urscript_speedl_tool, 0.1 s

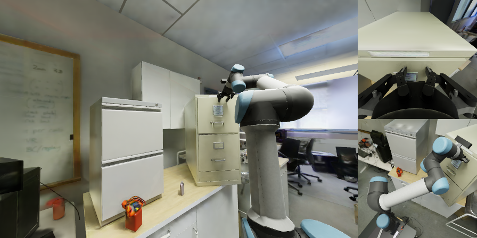R 374 -175 1033, -7 57 82, 100 0 8, 55. Camera 543, 0 -3 100, 100 2 0

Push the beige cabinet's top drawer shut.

speedl(in_tool([-0.008, -0.003, -0.012, 0.00, 0.00, 0.00]), a=5)
rq_move(90)
